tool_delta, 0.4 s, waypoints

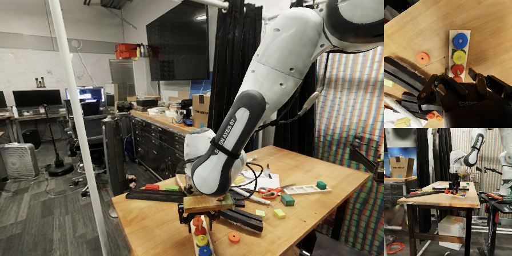R 17 482 525, 1 100 0, -99 1 -14, 62. Camera 508, 0 24 97, 100 2 0

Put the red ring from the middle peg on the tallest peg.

R501501500500500500459
